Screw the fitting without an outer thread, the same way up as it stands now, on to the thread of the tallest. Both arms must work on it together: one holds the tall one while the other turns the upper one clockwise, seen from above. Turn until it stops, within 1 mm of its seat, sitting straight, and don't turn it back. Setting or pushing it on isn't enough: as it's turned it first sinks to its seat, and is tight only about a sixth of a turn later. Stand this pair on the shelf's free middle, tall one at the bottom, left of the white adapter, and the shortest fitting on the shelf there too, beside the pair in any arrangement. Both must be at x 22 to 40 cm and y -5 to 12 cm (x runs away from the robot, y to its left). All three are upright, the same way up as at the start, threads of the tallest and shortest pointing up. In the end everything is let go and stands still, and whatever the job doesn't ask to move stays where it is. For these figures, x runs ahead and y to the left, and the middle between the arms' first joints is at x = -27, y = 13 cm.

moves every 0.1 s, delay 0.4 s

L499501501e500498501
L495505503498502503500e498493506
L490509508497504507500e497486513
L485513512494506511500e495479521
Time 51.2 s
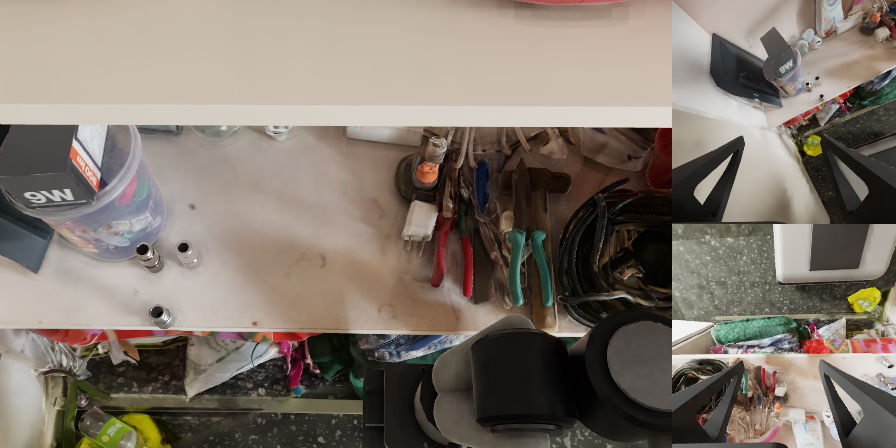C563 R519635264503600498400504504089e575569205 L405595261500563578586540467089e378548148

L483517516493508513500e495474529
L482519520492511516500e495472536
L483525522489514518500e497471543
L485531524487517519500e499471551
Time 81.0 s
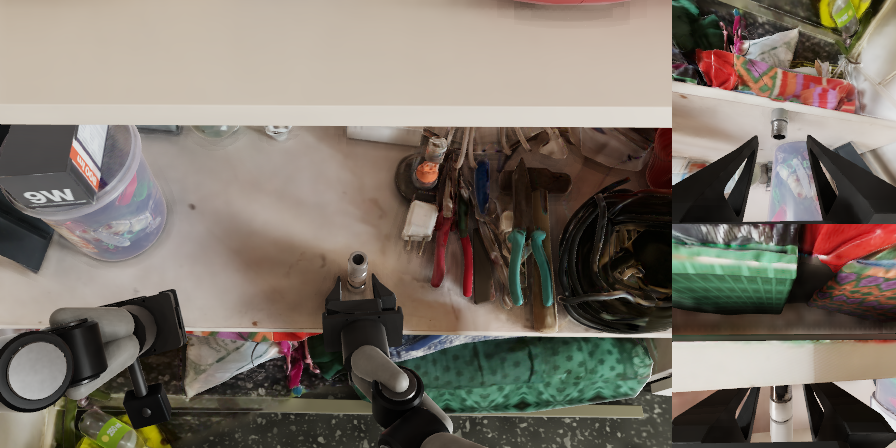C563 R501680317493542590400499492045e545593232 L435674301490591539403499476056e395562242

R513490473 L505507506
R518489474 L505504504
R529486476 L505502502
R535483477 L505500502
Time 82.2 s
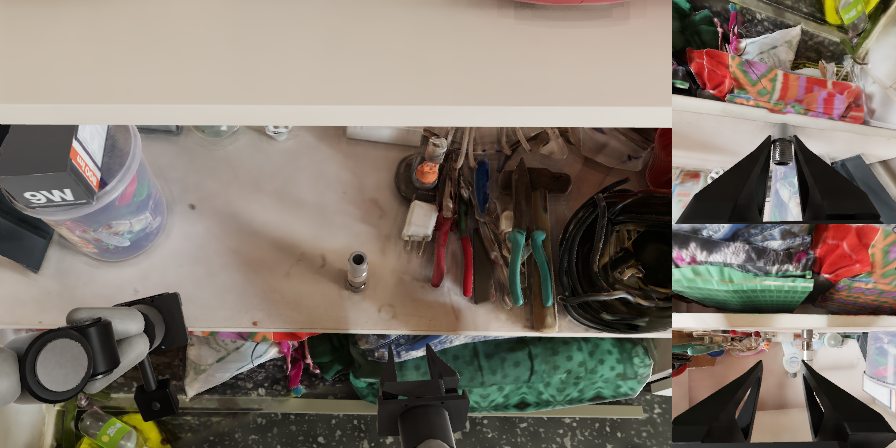C563 R519671291494543590400500494045e560579221 L435680304490591540403500476025e397567244

R500497500
R500498499
hold
hold
hold
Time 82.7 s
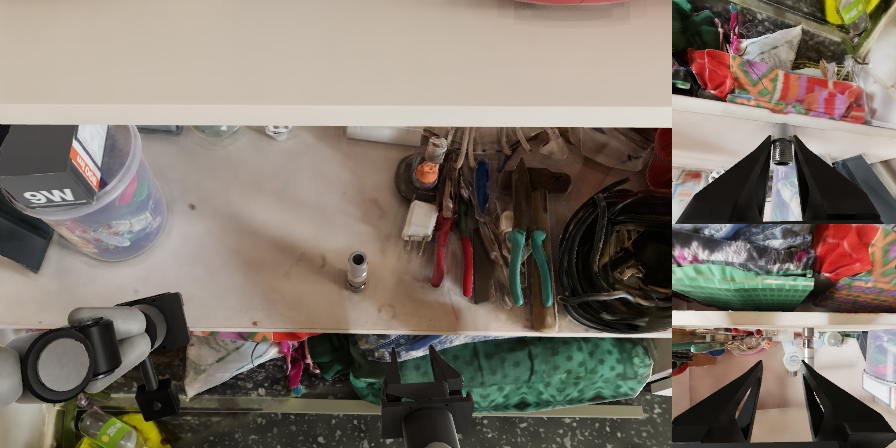C563 R519671290494543590400500493045e560578220 L435680304490591540403500476025e398567244

hold
hold
hold
L501496500
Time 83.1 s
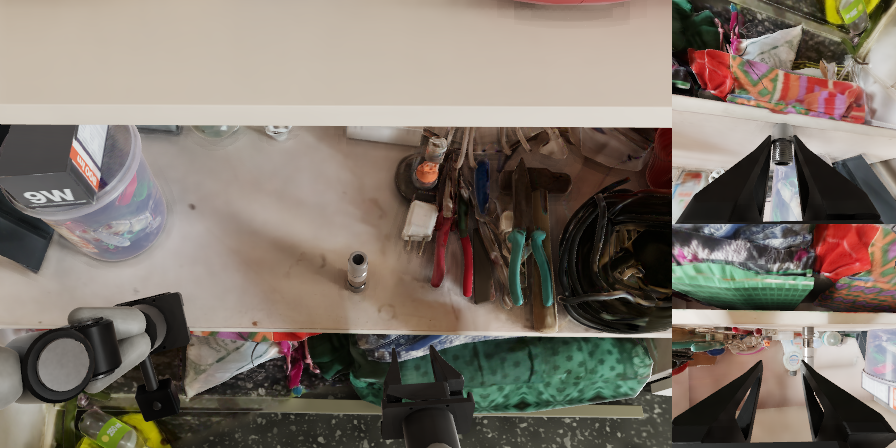C563 R519671290494543590400500493045e560578220 L435680304491591540403500476025e398567244

L501492500
L509488505
L517485509
L533486516
L547491518
L555496519
L555500518
L556503516
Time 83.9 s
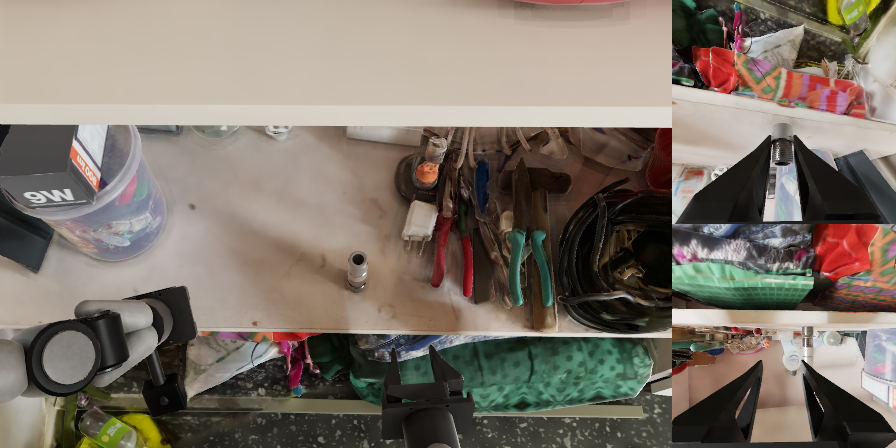C563 R519671290494543590400500493045e560578220 L441676306490591540403500475025e401567245

L557503516
L548505513
L540509509
L523513505
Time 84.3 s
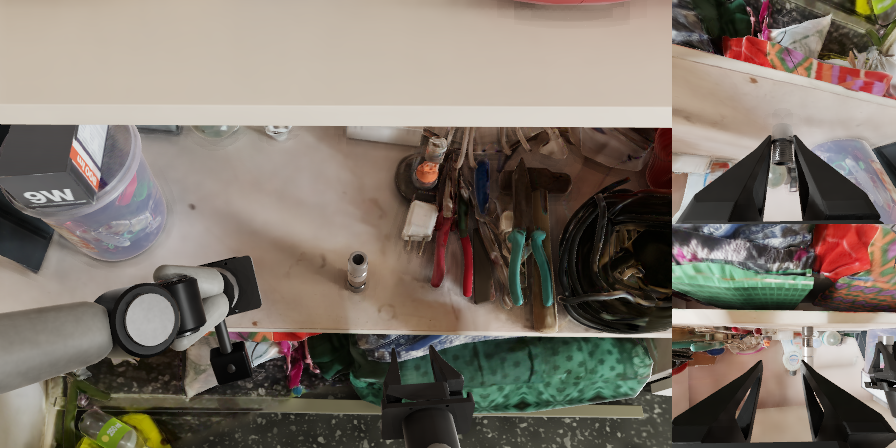C563 R519671290494543590400500493045e560578220 L462675315490591541403500475025e414571250

L513514501
L505510499
L502506500
L502502501
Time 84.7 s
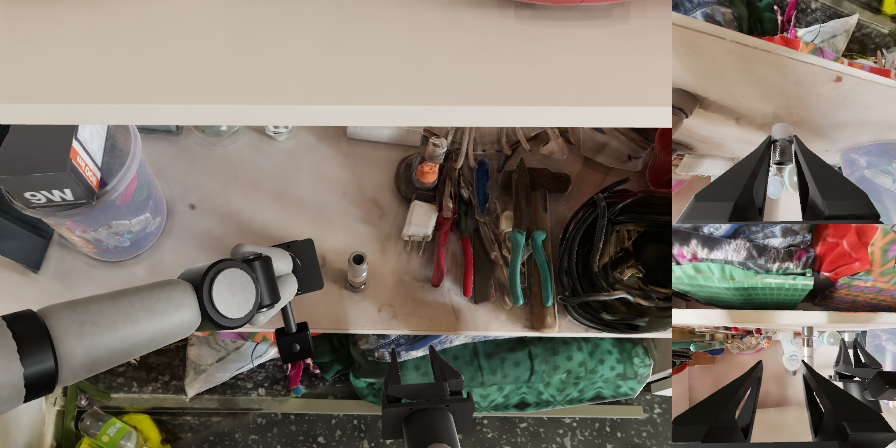C563 R519671290494543590400500493045e560578220 L478677320490591540403501476025e427578252

L502501500
L502501499
L502501499
L502501499
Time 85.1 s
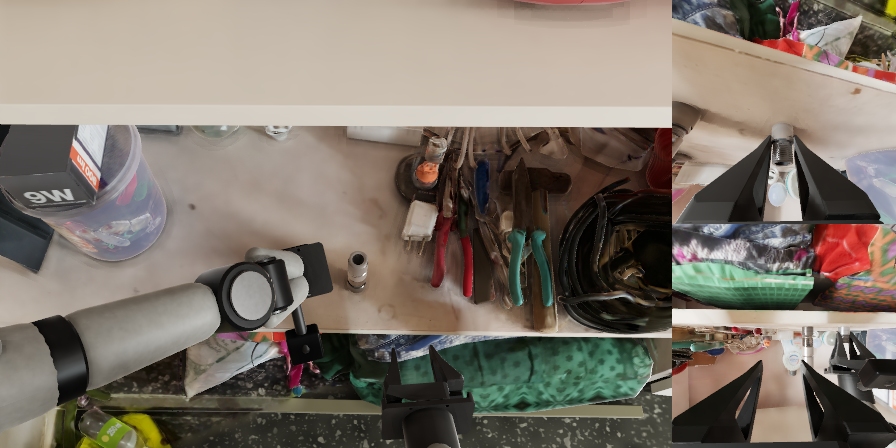C563 R519671290494543590400500493045e560578220 L478680320490591540403500475025e430580252

L502501499
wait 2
L501501499500500500522
L501501499500500500522
L501501499500500500519
L499498502
L498497503
L498498502
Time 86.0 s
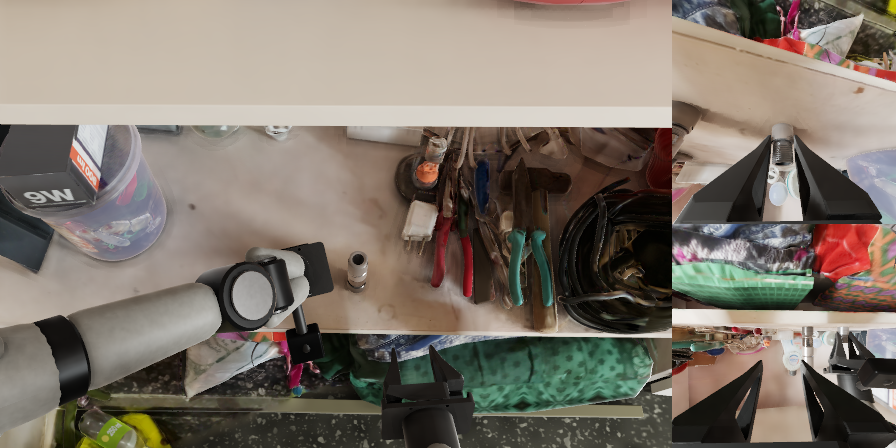C563 R519671290494543590400500493045e560578220 L479681319490591540403500476043e430581252

L498499501
L499496499
L499492497
L500482493
L498474492
L496468490
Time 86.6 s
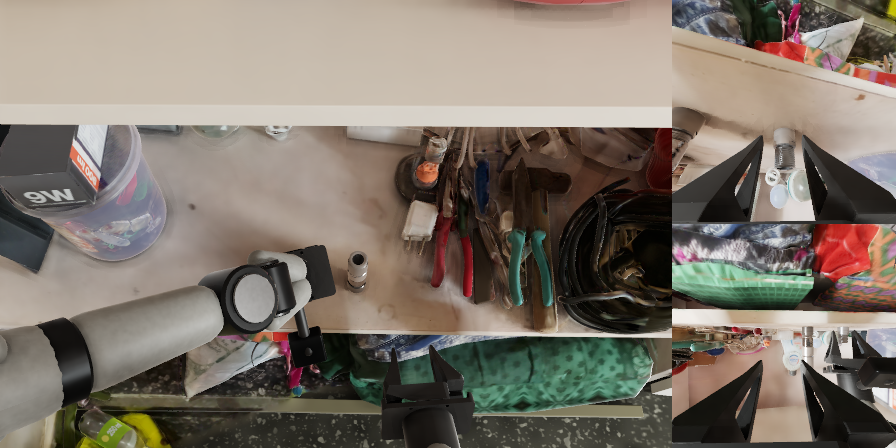C563 R519671290494543590400500493045e560578220 L480680319491591539403500477045e429579252

L493467488
L482472484
L473477482
L464485481
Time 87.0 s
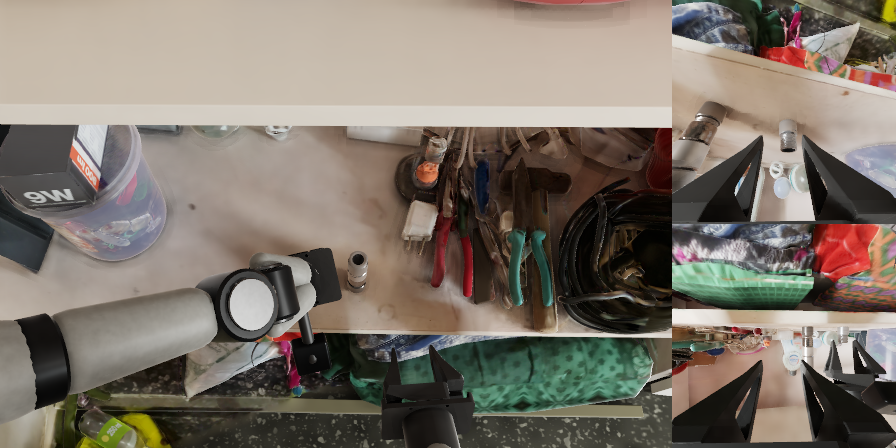C563 R519671290494543590400500493045e560578220 L482670314492592539403501478045e423573252

L461489482
L470493487
L479495492
L490497497
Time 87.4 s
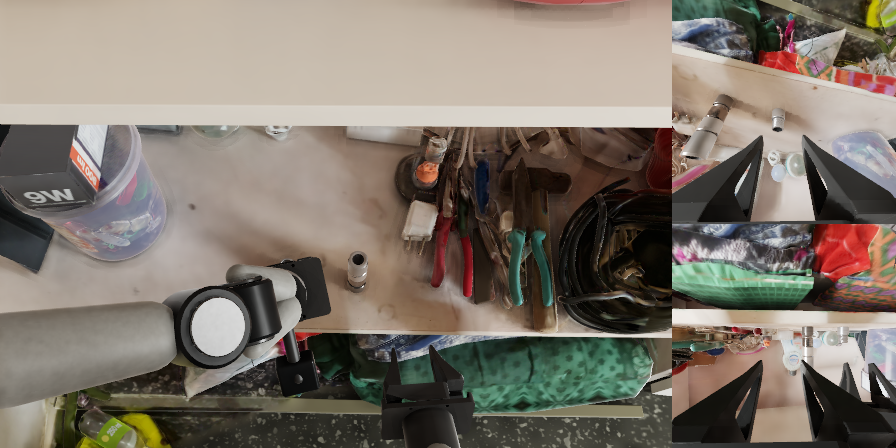C563 R519671290494543590400500493045e560578220 L473662305491591540403500478045e415564250

L496498499
L498499500
hold
hold
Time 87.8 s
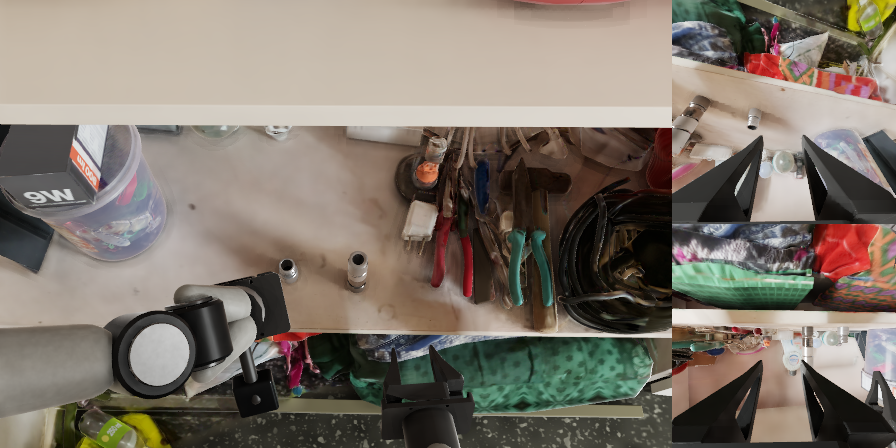C563 R519671290494543590400500493045e560578220 L467661302490591540403500477045e409560248

hold
hold
hold
hold
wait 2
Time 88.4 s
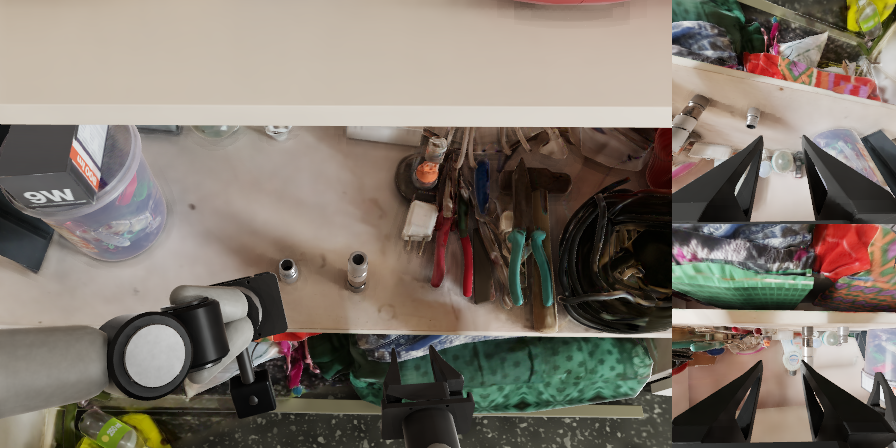C563 R519671290494543590400500493045e560578220 L466661303490591540403500476045e409559248

hold
hold
hold
hold
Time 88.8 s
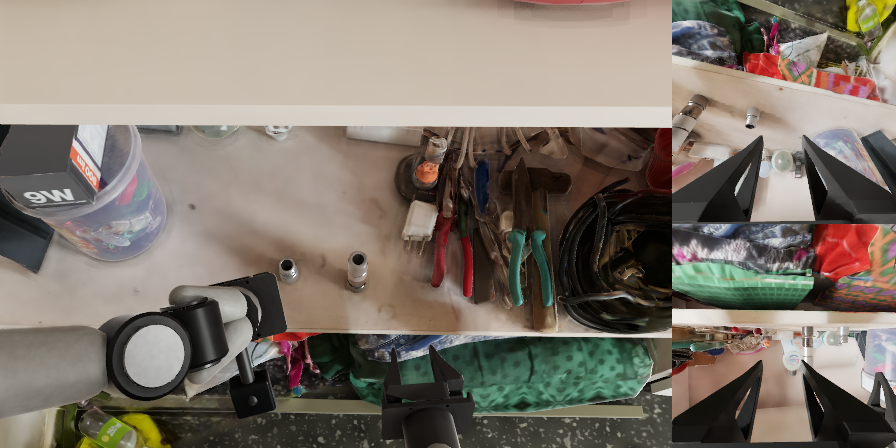C563 R519671290494543590400500493045e560578220 L466661302490591540403500476045e409559248

hold
hold
hold
hold
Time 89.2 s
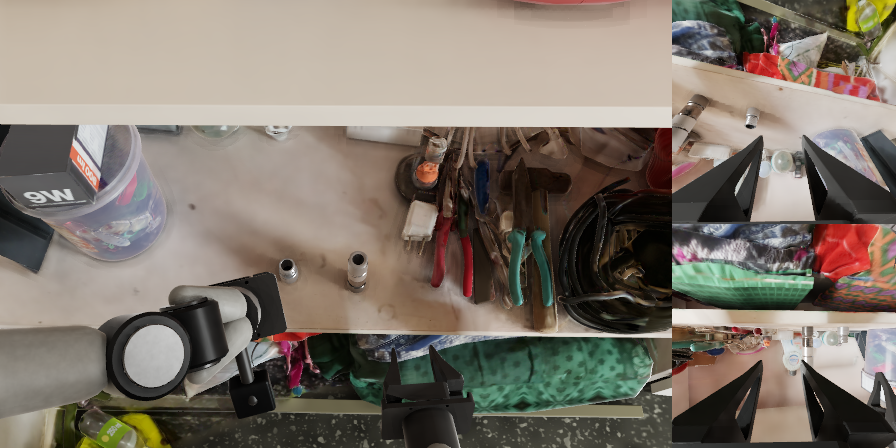C563 R519671290494543590400500493045e560578220 L466661302490591540403500476045e409559248

hold
hold
hold
hold
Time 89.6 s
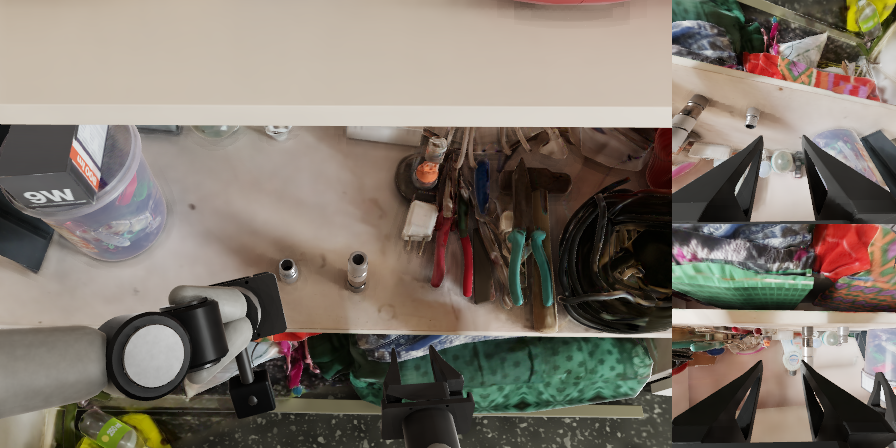C563 R519671290494543590400500493045e560578220 L466661302490591540403500476045e409559248

done
